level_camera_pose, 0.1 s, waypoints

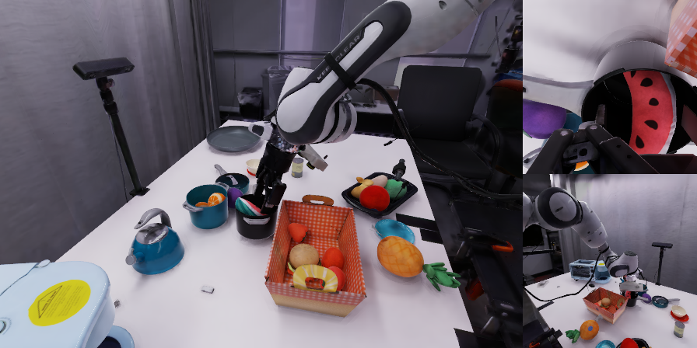R -1 434 580, -31 95 -8, 24 0 -97, 72. Camera 525, 0 51 86, 100 0 0
R500608395469595492524500403072

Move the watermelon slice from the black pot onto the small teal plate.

R497613394468594491525499403072
